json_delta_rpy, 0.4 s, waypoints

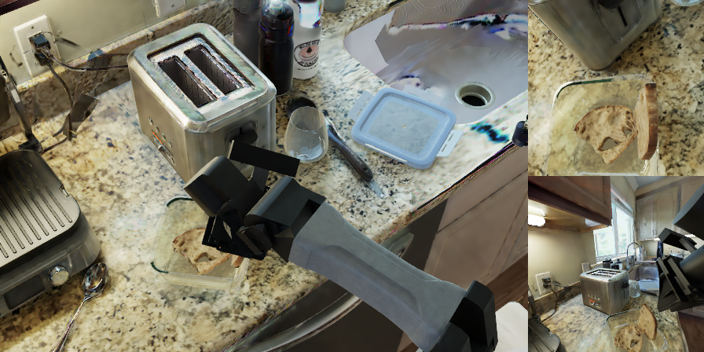R 307 50 180, 63 -29 -72, -66 -70 -29, 37. Camera -186 355 1025, 51 -38 -77, -60 -80 0

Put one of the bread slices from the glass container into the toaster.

{"arm": {"position": {"x": -3.8, "y": -1.1, "z": -16.5}, "rotation": {"roll": -1.0, "pitch": 2.5, "yaw": -1.4}, "grip": 0.51}}
